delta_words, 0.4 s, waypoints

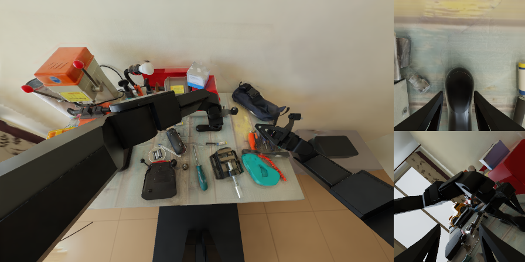R 251 410 249, -90 -23 37, 8 75 66, 49. L 110 558 357, 24 97 1, 5 0 -100, 40. Base. Camera 594, 1 87 49, 100 -1 0

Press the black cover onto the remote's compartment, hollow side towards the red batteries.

R right 0 tipaway 0 open 1 L right 2 up 6 tipright 1 close 15 B500500500
